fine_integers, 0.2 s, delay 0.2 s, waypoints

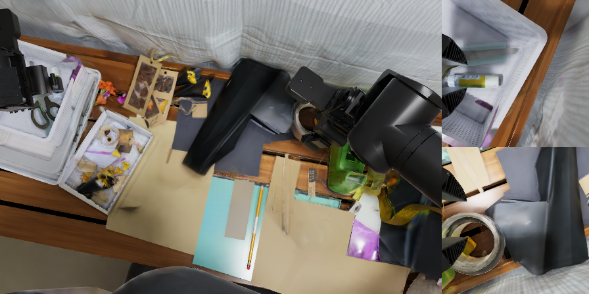R 433 -91 104, 6 20 -98, 96 -26 0, 46. L 348 473 99, 23 12 -97, 48 -88 1, 28. Camera 159 27 1021, 19 6 -98, 30 -95 0
43292,-9119,10395,-23875,-18247,-2569,4587,34822,47289,9901,-29635,-7590,-3922,2838

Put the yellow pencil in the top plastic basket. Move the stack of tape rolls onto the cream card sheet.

43247,-9074,10419,-23885,-18096,-2665,4579,33957,45207,17969,-29558,-7498,-3936,1842
